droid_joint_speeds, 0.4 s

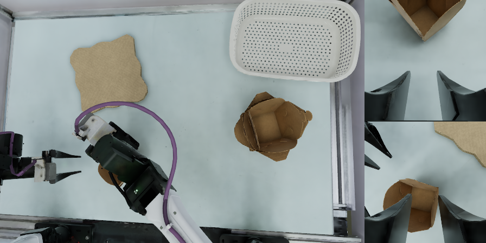R joints 48 102 81 -17 -13 6, 296 87 178, 35 71 -61, 80 -57 -20, 41. L joints 13 91 52 -65 57 106, 237 233 93, 6 -86 -51, -100 -8 1, 41. Camera 295 -193 872, 10 13 -99, 2 -99 -13

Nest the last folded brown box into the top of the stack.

[0.01, -0.01, -0.01, 0.00, 0.00, 0.00, 0.54, 0.00, 0.00, 0.00, 0.00, 0.00, 0.00, 0.54]
